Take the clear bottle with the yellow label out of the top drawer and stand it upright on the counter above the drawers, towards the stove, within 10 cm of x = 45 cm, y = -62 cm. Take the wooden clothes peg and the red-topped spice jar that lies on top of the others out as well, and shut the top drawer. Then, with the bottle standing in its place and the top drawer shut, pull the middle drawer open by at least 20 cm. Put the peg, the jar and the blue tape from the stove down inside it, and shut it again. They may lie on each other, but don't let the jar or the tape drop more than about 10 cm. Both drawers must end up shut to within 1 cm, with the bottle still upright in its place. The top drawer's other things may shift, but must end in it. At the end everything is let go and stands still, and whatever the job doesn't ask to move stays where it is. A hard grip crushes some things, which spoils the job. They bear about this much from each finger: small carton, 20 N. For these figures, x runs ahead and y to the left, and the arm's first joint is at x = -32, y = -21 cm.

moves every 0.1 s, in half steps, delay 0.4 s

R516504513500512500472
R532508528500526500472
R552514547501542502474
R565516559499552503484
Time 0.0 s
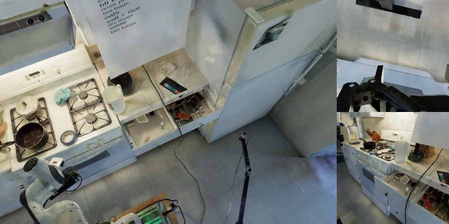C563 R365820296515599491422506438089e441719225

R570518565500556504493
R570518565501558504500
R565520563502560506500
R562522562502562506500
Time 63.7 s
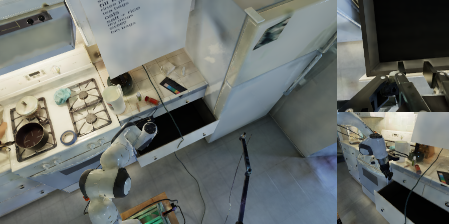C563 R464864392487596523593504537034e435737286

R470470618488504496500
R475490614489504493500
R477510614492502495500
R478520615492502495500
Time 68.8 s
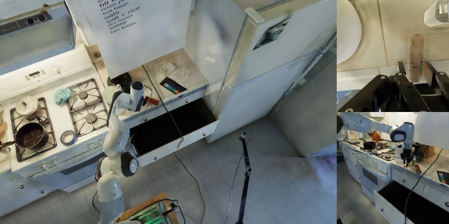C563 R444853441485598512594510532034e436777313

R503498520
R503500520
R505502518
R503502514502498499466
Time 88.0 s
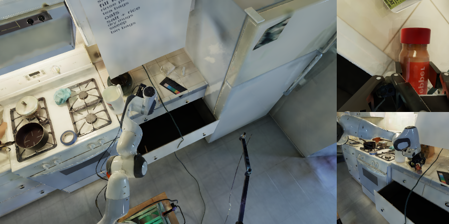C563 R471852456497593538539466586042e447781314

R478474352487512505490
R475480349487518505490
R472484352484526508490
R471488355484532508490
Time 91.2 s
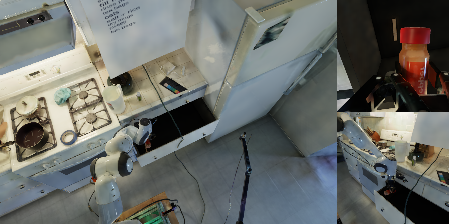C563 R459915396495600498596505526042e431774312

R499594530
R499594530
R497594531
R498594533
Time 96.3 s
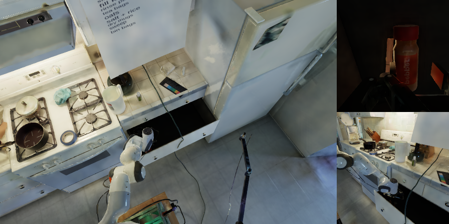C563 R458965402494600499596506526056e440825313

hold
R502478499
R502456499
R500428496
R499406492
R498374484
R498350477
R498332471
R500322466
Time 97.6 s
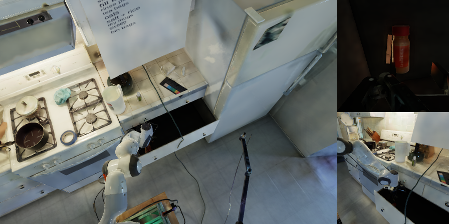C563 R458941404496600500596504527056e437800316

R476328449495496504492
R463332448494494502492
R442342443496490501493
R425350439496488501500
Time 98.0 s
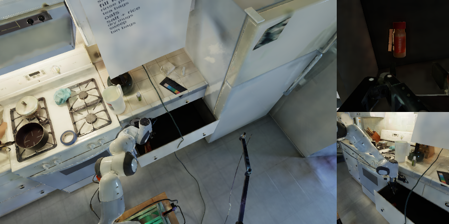C563 R458916402496600501596504526056e434777313

R409366434498486501500
R397376432498484501500
R395390433498484501500
R397396437498486501500
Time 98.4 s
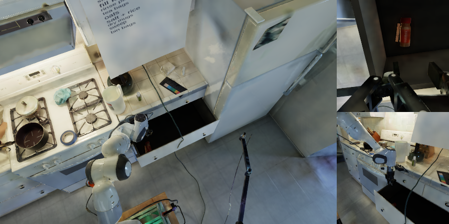C563 R452892397495600500595505531048e430757304

R399402442500486500500
R398406447500486500500
R408416456500486500500
R418426465500488500500
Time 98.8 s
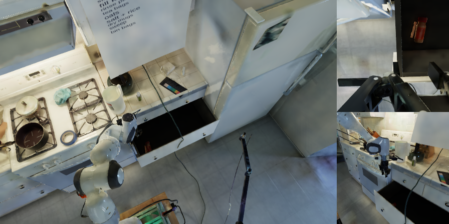C563 R435876389495600500591505541048e425743291

R428434474500490500500
R432442479501490497500e488478457
R430444484501490497500e486482463
R426446485501488497500
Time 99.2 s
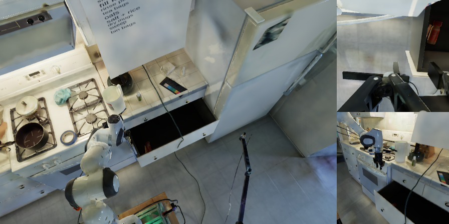C563 R417864380494600500586505551048e423734280

R423448489502488499500
R422450491500488500500
R422450493500488500500
R419452496501488497500
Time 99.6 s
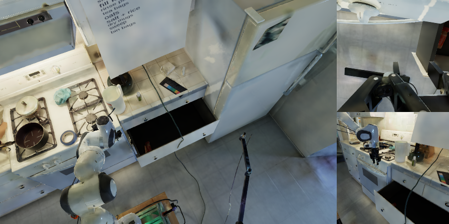C563 R405858376495600500581504558048e422731274

R415452502501486497500
R412454506502486499500
R410456511502486499500
R411460513501486497500
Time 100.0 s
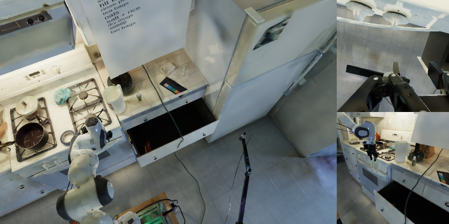C563 R392853372495600500575504565048e420729270

R409462515501486497500
R406466518501486497500
R406470523501486497500e449524511
R405476525500484496500e442528516
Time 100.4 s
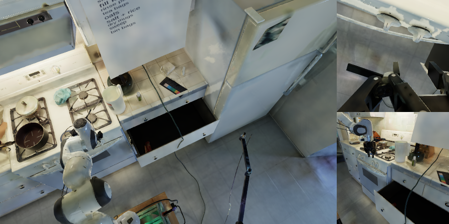C563 R378849369494600501568503573048e418728268

R400484529500484496500
R397490533501484497500
R396492535501486497500
R396498535499488498500
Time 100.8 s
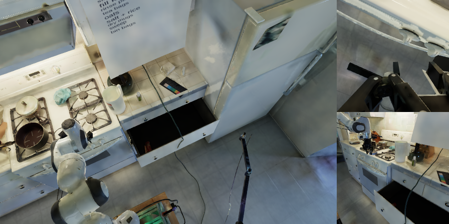C563 R364844366494600501561503580048e415729267

R391500535500488500500
R391504535500490500500
R417504534498494501500
R423506534
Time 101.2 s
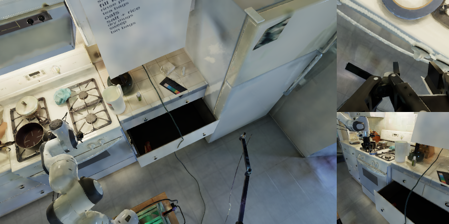C563 R350843365495600502553501585048e409732267

R429508533498498501500e440552523
R431506533e441552520
R445504529
R451504529
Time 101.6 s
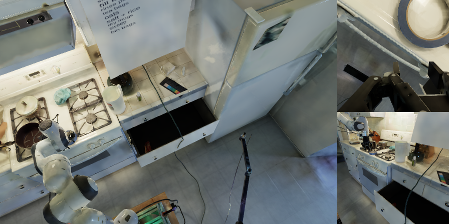C563 R338844366496600503548499588048e403736269

R458504531
R460502530
R464500529
R465502526
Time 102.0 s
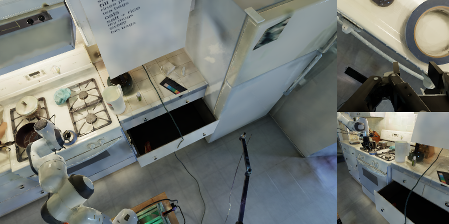C563 R330845367495600503547500588048e398739271

R464502524
R464502524e459540509
R462504523e458542507
R468502523
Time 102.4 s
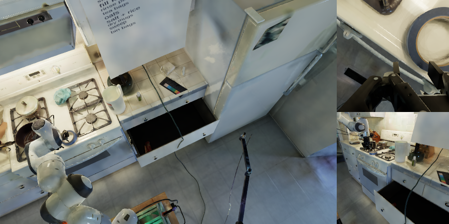C563 R327846368496600503546499589048e396742272

R472500521
R478498521
R483496522
R483496522
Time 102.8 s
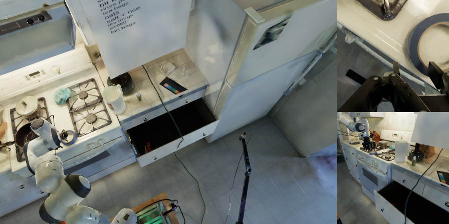C563 R325847368495600503547500588048e394744272

R483494522
R481490518
R482488513
R486486508
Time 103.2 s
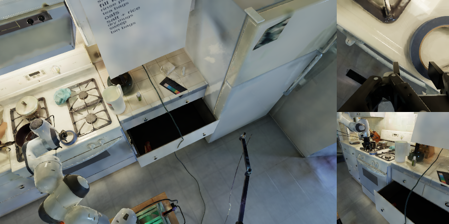C563 R324847368496600502547500588048e392745272

R494490502
R500494500
R504498499
R506500498
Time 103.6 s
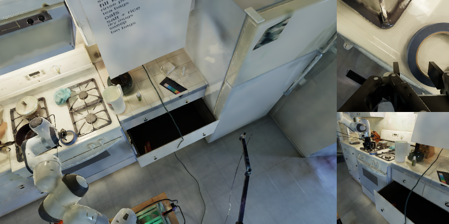C563 R322848371496600502547500588048e390748273

R503500497
R503500497
R503500497
R503500497
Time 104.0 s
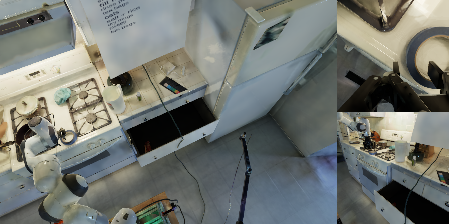C563 R321847371496600502547500588048e390748273

R503500497
R503500497
R503500497
R503500497
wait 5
R494518500
R489540504
R487554505
R483564511
R484560515
R485552516
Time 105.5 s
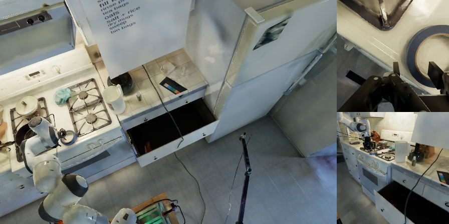C563 R322847371496600502547500588048e390748273

R487536518
R487524516e482524505
R487514516e484520504
R489512517
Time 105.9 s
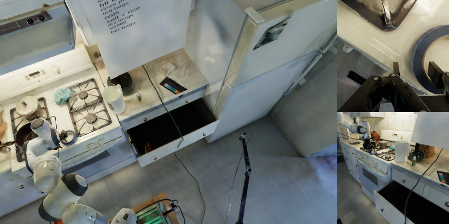C563 R321854370496600501548501588048e388750274

R490510519504496500460
R489512517504496499460
R490512514504498499460
R490508512504498499464
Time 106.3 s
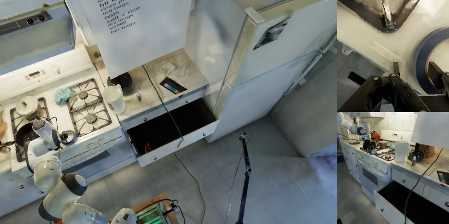C563 R321856370495600500548502588048e388751274

R492506507502500499473
R495502504502500499482
R498504501500500500482
R500504500500500500482
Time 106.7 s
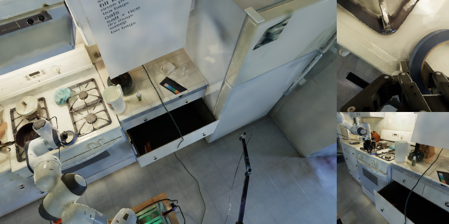C563 R321857371495600501547501588023e387752274

hold
hold
hold
hold
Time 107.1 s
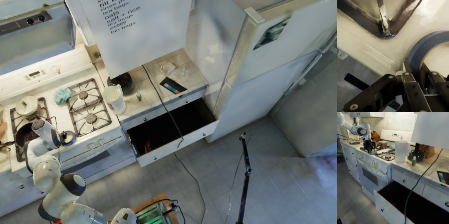C563 R319857372495600502546500589018e386753274

R502480499
R503458497
R513432495500502500490
R526406490
R555406481496508500490
R580412474496510500490
R603438467495514498490
R620462461495516498490e558422455
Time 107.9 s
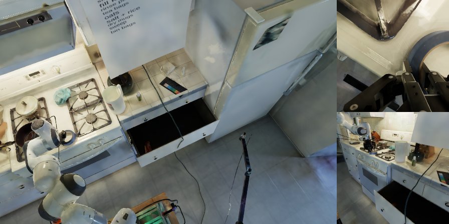C563 R319855373495600503546499589018e386752274

R622478456493516498490e559426452
R620484455496516500490
R613488453495516504490
R609488454496516506490
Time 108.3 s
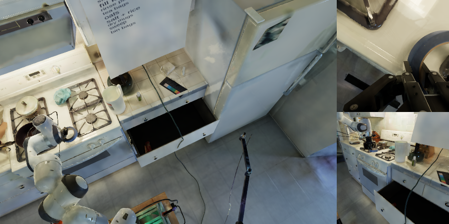C563 R327845375494600504551500586018e390746272

R609486454496514506490
R607486455496514506490
R607486455498514505490
R606488458498512505490
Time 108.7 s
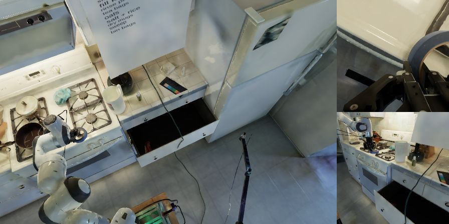C563 R344846374496600503558500582018e395740269

R605490460498512505490
R603492461498512505490
R602496465498510505490
R602498470498510505490
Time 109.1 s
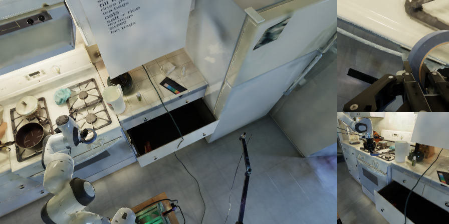C563 R359846373495600502565501576018e402735267

R601500474498510505490e555470481
R599502479498510505490e550474485
R596506483498512505490
R585510483497512508490
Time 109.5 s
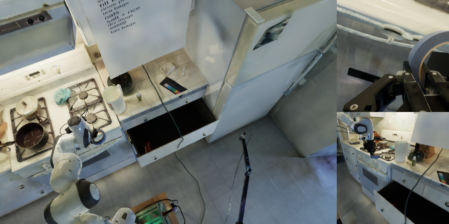C563 R374848372495600502571502570018e407732266

R583514488497512510490
R583516492497512510490
R585518498497512510490
R582522503498512507490
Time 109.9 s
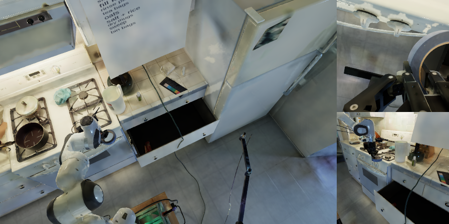C563 R391850374496600503576501565018e411730266

R583528509498510507490
R580532514498510505490
R579538517498510505490
R576538525499510503490
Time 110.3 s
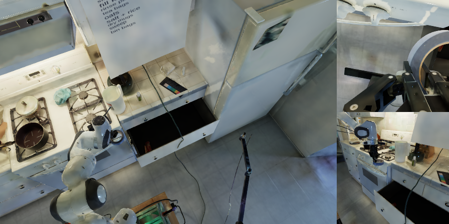C563 R404853375494600502580504559018e413731268

R572538531499510503490
R569538536499510503490
R568540538499510503490
R568540538497510503490
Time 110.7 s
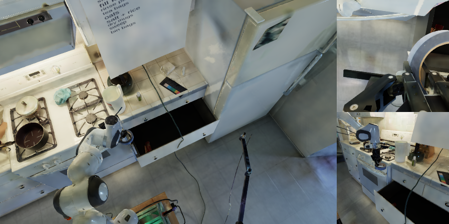C563 R418858378492600502584506554018e414733273

R568542538498510505490
R565544537498510505490
R565546535496510506490
R560550535496510506490
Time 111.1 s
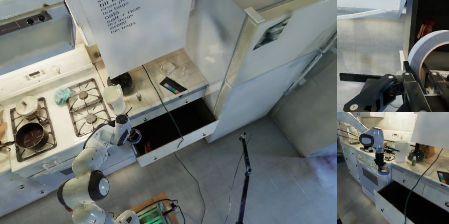C563 R431864383492600503587505549018e413738280

R556554534496508506490
R552558536496508506490
R547564534494508507490
R541568534495508508490
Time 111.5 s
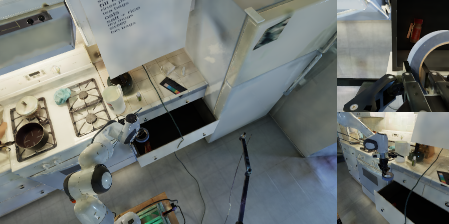C563 R443871389493600504590505543018e415744289

R539572534497506508490
R532576533497506508490
R527580532497504508490
R523582532497504508490
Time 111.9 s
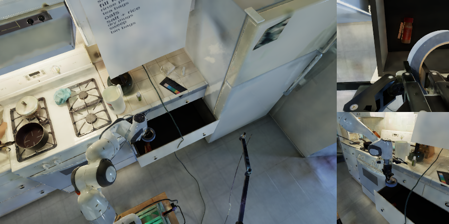C563 R454880393493600504592505538018e417753297

R516586530498504507490
R511588528498504507490
R507588529
R502590529
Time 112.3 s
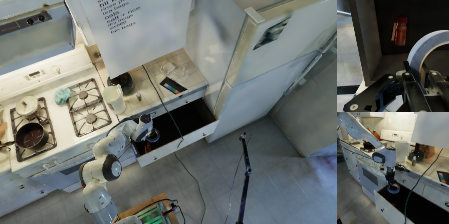C563 R460893397492600503594507535018e420763305

R498590529
R495590527
R493590526
R491590527
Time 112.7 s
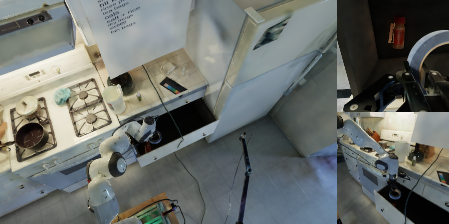C563 R463907399491600501594508532018e424774311

R491590527
R490590530
R490590530
R490590530503504503490
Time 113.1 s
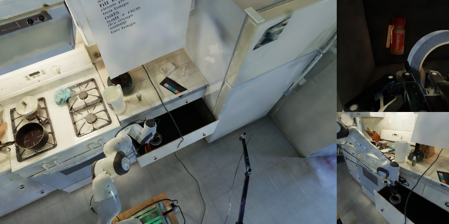C563 R463922400491600501594509533018e426786314

R491592531503506503490
R491590531503506503490
R491584533503506503490
R495562532505504502490
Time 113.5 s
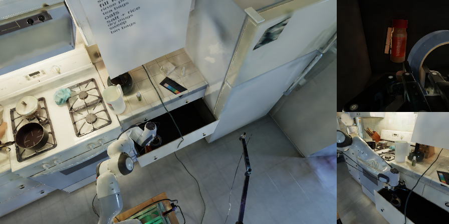C563 R462936401490600500594509534018e428799316

R495550532505504502490e546566491
R495540532503504503490e546556491
R496530529503504503490
R502516529503506503490
